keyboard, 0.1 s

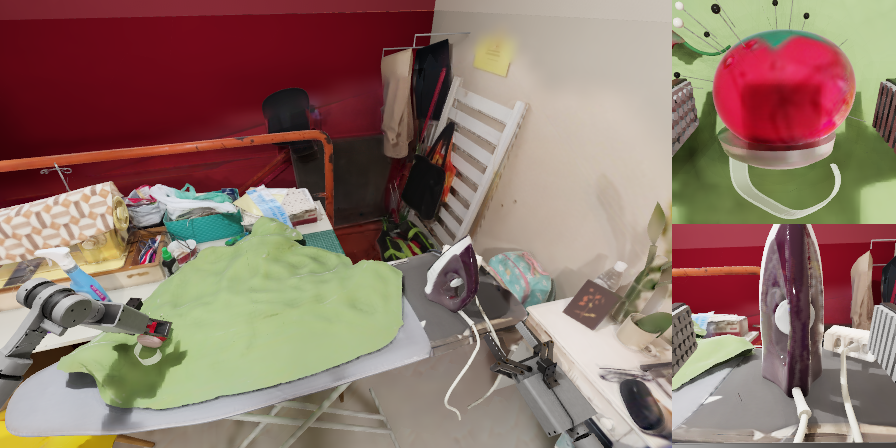R 366 607 449, -34 -22 91, 94 1 35, 81. L -452 657 484, 4 90 44, 100 0 -10, 81. Base. Camera 724, -1 58 82, 100 1 0

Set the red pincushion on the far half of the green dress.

L> f4 w2
